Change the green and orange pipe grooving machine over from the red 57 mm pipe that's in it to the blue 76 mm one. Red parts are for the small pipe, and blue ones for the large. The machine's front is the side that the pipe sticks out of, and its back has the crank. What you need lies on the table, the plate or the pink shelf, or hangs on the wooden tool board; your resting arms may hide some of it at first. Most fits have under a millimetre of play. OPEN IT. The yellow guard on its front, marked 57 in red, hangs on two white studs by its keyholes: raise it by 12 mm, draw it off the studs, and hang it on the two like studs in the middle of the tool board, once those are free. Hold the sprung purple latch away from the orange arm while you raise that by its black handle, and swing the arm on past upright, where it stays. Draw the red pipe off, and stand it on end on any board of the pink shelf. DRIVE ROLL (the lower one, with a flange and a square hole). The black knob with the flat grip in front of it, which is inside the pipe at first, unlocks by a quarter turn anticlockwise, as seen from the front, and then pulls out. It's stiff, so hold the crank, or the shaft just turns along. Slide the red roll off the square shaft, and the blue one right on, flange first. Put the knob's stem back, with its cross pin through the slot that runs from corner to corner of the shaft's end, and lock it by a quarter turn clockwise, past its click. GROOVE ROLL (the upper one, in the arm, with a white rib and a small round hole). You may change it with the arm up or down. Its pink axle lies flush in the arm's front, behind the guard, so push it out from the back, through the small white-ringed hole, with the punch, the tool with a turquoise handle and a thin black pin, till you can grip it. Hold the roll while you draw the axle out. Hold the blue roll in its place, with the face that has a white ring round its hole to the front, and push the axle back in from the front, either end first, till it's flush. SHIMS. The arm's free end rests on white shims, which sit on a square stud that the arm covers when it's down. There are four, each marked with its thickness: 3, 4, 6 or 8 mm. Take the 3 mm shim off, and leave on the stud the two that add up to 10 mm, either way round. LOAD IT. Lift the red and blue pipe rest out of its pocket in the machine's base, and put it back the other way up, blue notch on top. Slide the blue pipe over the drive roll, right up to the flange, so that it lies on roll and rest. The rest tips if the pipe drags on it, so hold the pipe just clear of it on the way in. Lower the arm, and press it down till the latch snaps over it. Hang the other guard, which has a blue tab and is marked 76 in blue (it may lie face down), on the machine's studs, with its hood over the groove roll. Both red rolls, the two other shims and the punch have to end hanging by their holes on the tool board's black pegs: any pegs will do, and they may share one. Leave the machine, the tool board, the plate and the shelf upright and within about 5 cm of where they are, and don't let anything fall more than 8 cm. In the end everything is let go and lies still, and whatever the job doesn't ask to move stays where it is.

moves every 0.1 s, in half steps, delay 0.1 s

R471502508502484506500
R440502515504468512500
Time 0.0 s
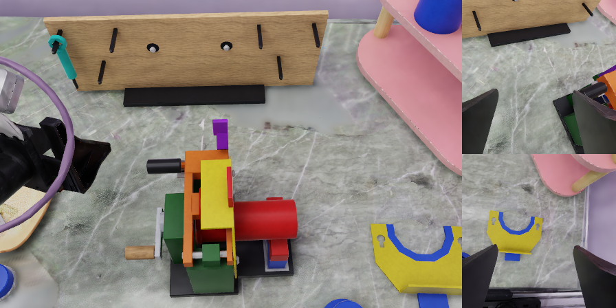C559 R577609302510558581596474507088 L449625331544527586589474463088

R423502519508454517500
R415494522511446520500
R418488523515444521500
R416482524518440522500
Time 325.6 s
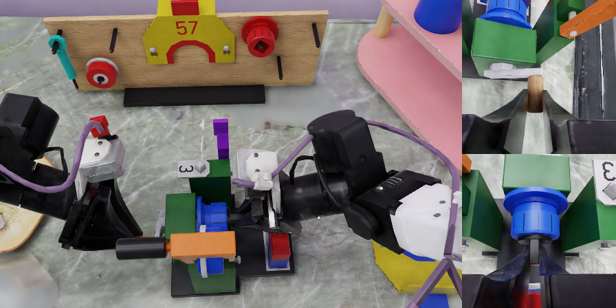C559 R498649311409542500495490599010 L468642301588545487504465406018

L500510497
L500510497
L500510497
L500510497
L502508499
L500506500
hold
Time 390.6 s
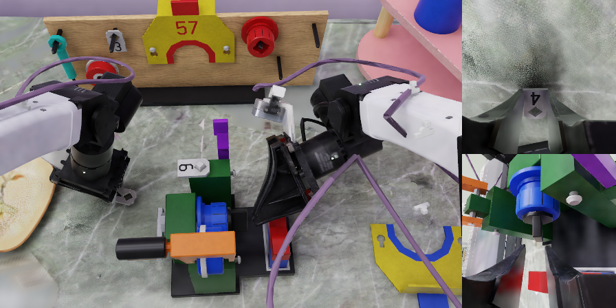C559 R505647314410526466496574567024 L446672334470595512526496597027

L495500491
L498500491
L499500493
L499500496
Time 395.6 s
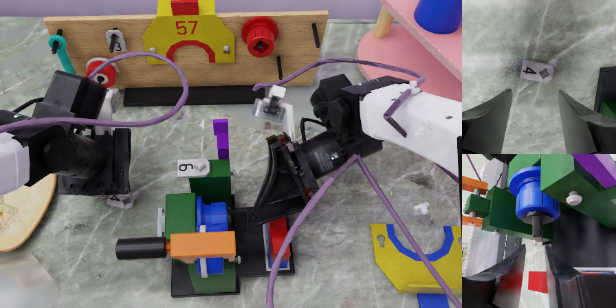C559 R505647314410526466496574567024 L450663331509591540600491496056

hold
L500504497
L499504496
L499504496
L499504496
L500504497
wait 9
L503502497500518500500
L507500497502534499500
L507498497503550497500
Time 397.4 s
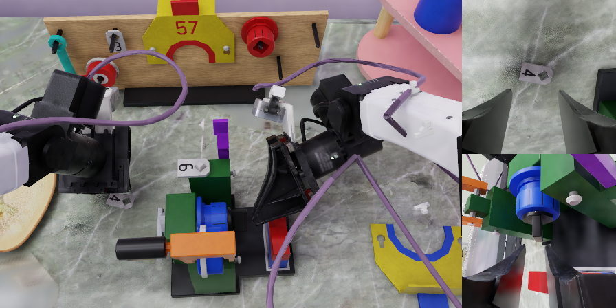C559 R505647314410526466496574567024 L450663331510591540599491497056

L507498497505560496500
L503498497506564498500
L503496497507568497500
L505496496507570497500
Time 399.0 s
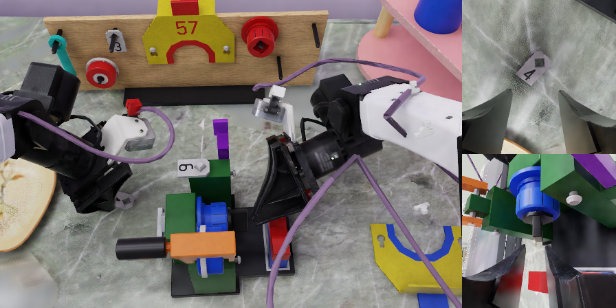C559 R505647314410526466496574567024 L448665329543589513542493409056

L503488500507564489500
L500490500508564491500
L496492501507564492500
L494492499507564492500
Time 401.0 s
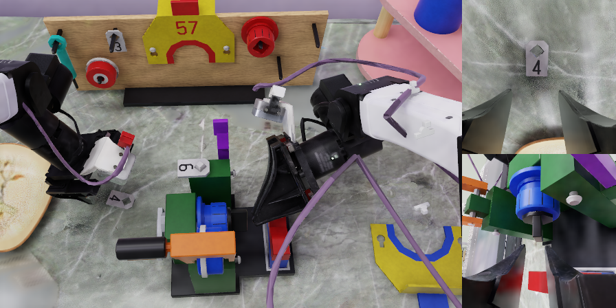C559 R505647314410526466496574567024 L444666332547587488475501403056

hold
hold
hold
L508514501501500502490
L517524502501500502490
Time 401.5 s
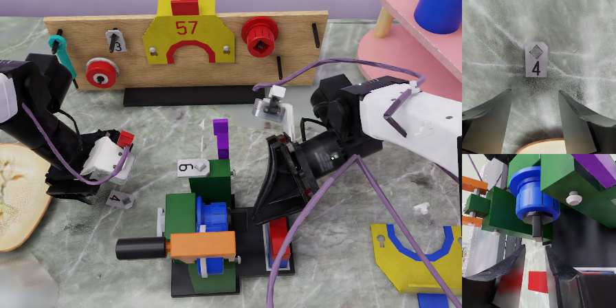C559 R505647314410526466496574567024 L444666332548587488475501403054

L522528502504500502493
L522532498
L522532492501500502500
L518530491
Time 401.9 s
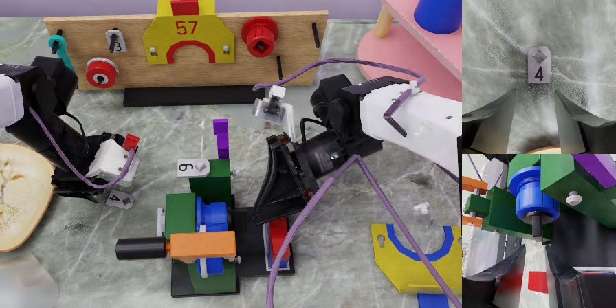C559 R505647314410526466496574567024 L446668332548587489475502403046

L515528493500500503500
L515528490
L512526493
L511524494501502502500
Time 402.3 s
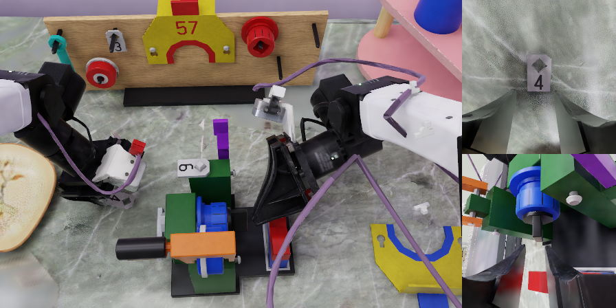C559 R505647314410526466496574567024 L448671332548587489474502403046

L508520494
L505518491498500501500
L507516489
L505514491
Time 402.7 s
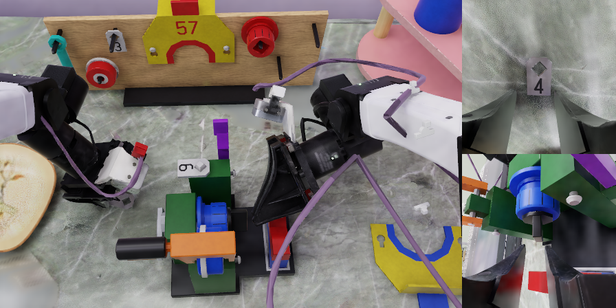C559 R505647314410526466496574567024 L448672332548587489474502403046

L505514491
L505512491
L505512491
L507510492
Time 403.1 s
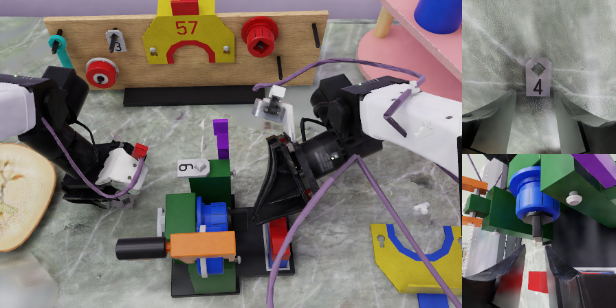C559 R505647314410526466496574567024 L448673331548587488474501403046

L505506496
hold
hold
hold
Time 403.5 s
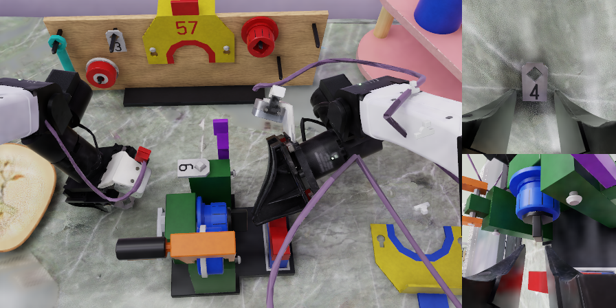C559 R505647314410526466496574567024 L449674330548587488474500403046

L499502498501500502470
L499502498500502503470
L500502500501502502478
L500500503503502500490
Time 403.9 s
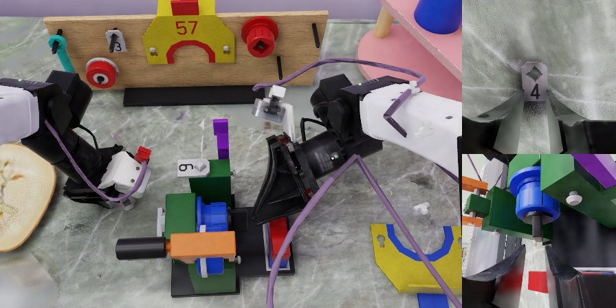C559 R505647314410526466496574567024 L449674330548587487475499403027

L500500503501502502490
L500502503501502502490
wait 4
L499482498
L497462497
L499454498
L499446506
L496448508
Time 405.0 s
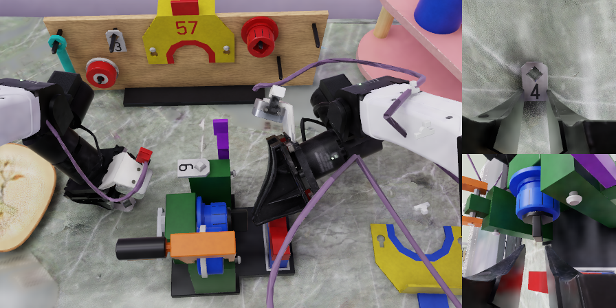C559 R505647314410526466496574567024 L449674329548587486474499403027

L496450514507500499490
L495456509506500501490
L495458509506500501490
L495458509507500499490
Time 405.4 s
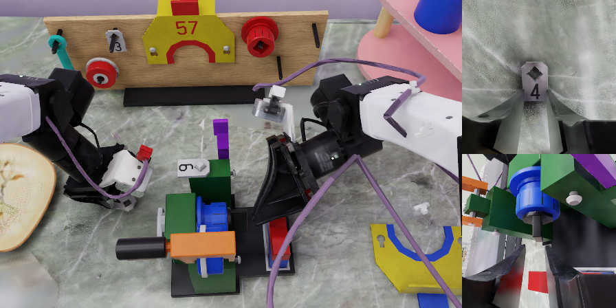C559 R505647314410526466496574567024 L450672329547587485474498403027

L494458512508500501490
L494462512508500501490
L495476509
L494492502
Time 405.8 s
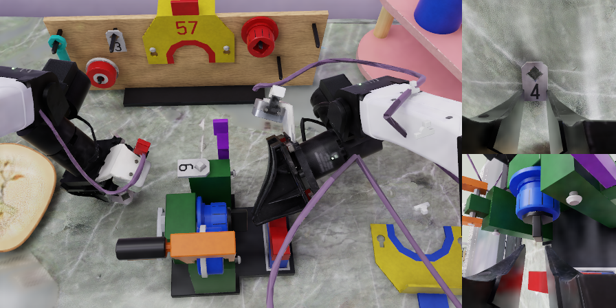C559 R505647314410526466496574567024 L450667330548587488473501404027

L495506497
L497508497
L499508498
L500506500
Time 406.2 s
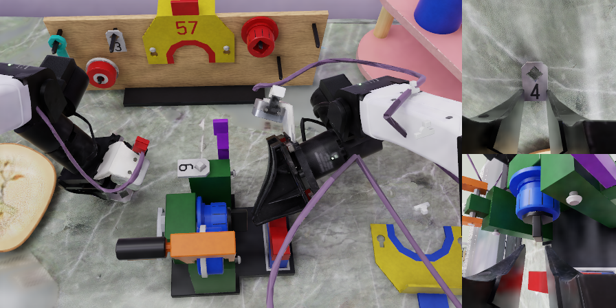C559 R505647314410526466496574567024 L449666330547587488473501404027

L500506500
L500506500
L500506500
L500506500
L500506500
L500506500
L500506500
L500506500
L500506500
L500506500
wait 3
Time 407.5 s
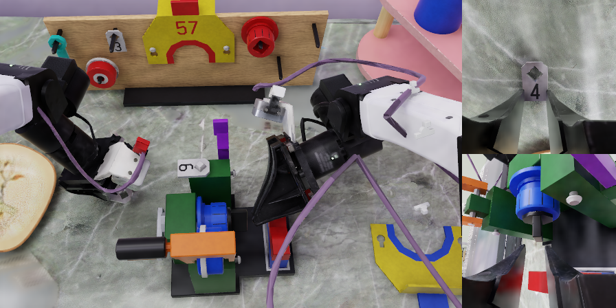C559 R505647314410526466496574567024 L449667330547587488473501404027

hold
hold
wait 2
L516462487493484501490
L530424476486468501490
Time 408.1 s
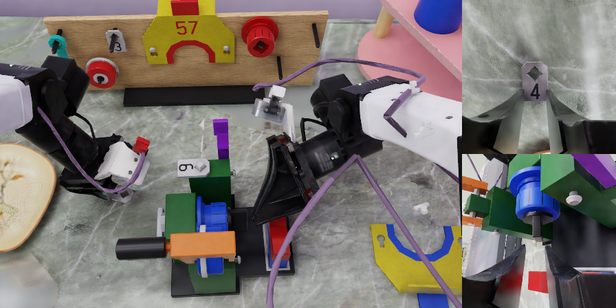C559 R505647314410526466496574567024 L449667331547588488474501404027

L547388472487464503490
L561354477494468502490
L568342486501472502490
L564352484500472503490
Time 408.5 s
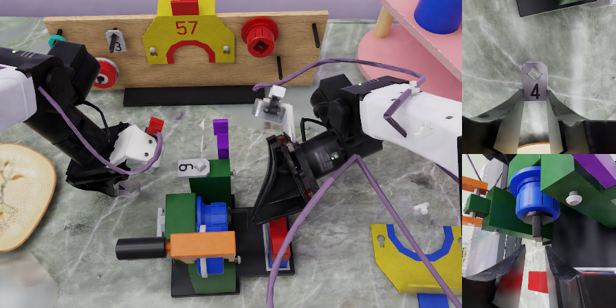C559 R505647314410526466496574567024 L456656329547588490486496401027

L564376487498472504490
L566392490500472503490
L571410489500474503490
L572426488501476502490
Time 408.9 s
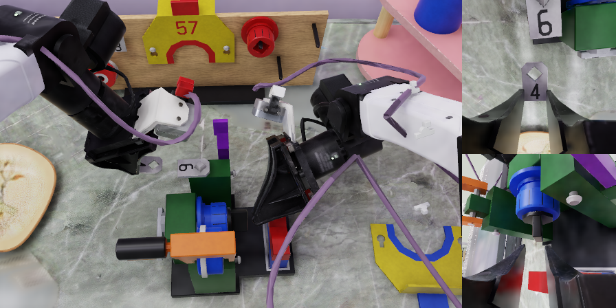C559 R505647314410526466496574567024 L466641329547588496494498400027

L568442489498478501490
L545462492498482501490
L537474498502486499490
L534480501503490497490
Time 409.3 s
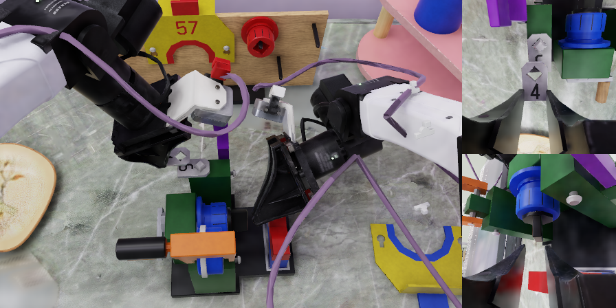C559 R505647314410526466496574567024 L477632327548588500502498400027

L539478504506494495490
L546476509509498492490
L541474516512498490490
L530480515512498493490
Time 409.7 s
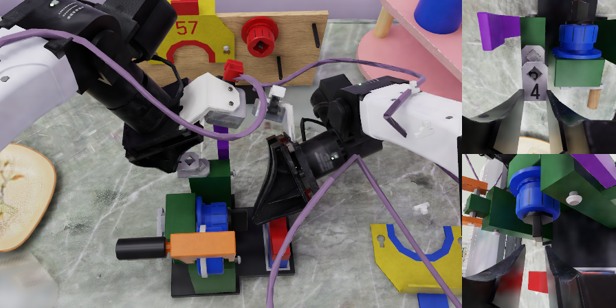C559 R505647314410526466496574567024 L480632326547588499504496400027

L522486511511498494490
L516494507507500497490
L513500503505500496490
L510504500
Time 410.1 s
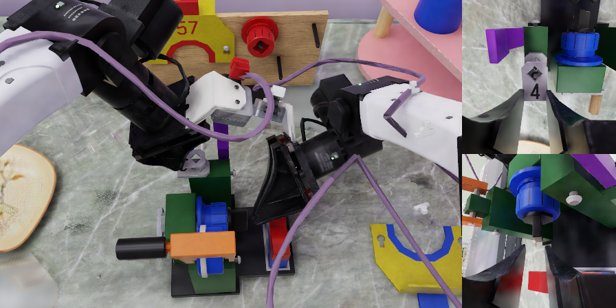C559 R505647314410526466496574567024 L482631326548587501504498400027

L509502498
L510496500
L513488503506502498490
L513488503506500498490
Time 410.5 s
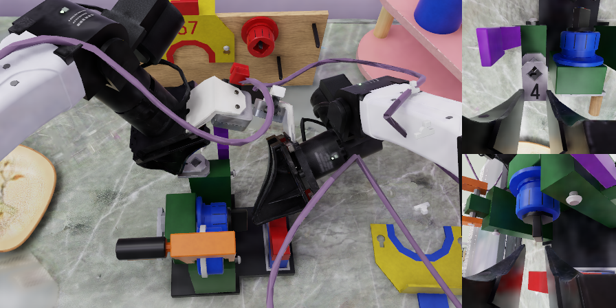C559 R505647314410526466496574567024 L482633326548588500504497400027

L511488501506500498490
L510488502506500498490
L508488504506500498490
L505488506505500496490
L504488505
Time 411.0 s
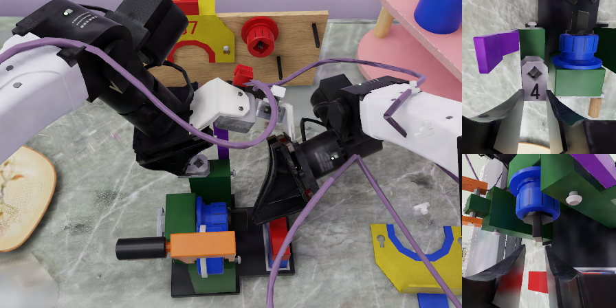C559 R505647314410526466496574567024 L483633326548588500504498400027

L503488503
L503490503
L501490502
L501490502
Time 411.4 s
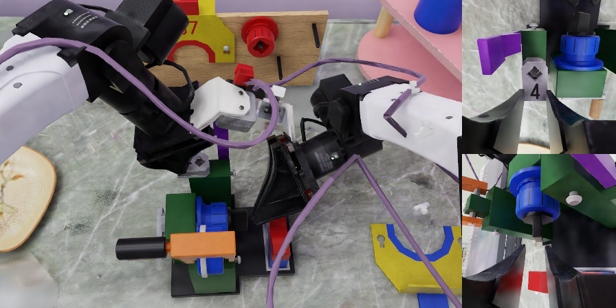C559 R505647314410526466496574567024 L483633326548588500504498400027

L501490502
L501490502
L501490502
L500492500
L499494498
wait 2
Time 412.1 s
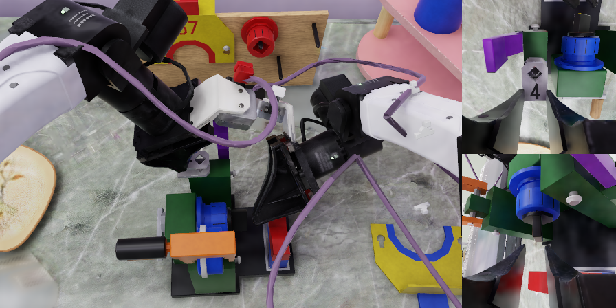C559 R505647314410526466496574567024 L484632326549587502504500400027

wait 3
L502506499
L502510499
L502514499
L502518499
L502518499
L499518496
